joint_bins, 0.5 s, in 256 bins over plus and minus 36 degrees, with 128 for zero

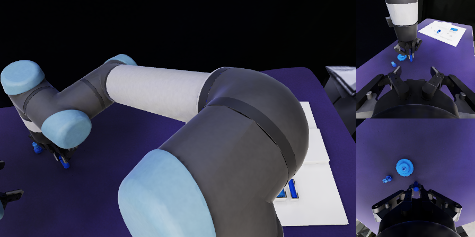R joints -145 -52 82 -120 -89 66, 487 273 58, -2 2 -100, -50 -87 0, 15. L joints -157 -83 136 -151 -139 79, 397 362 137, 39 -66 -64, -86 -51 0, 85. Camera 7 61 803, 58 -11 -81, -19 -98 0

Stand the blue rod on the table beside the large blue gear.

128 128 128 128 129 127 83 128 128 128 128 128 128 254
